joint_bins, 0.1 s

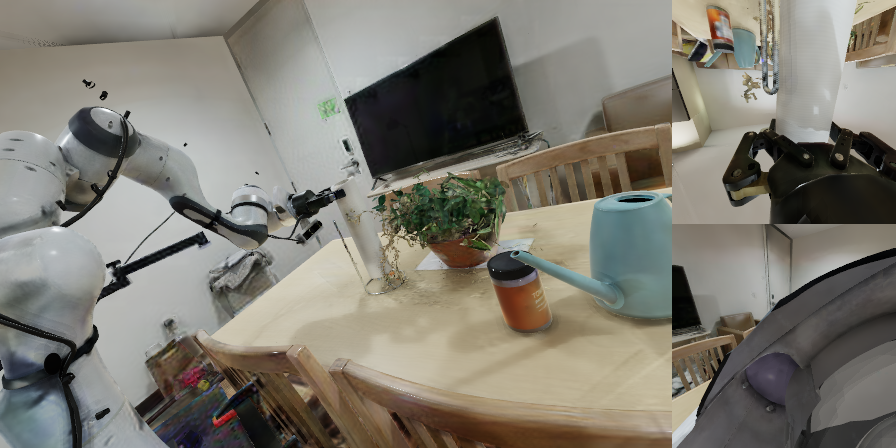R joints 64 49 -29 -93 -71 101 133, 662 218 296, 60 -80 0, 80 60 -1, 82. Camera 163 -541 429, 47 85 -22, 76 -52 -39

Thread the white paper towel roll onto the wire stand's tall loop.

128 129 128 129 128 128 128 127
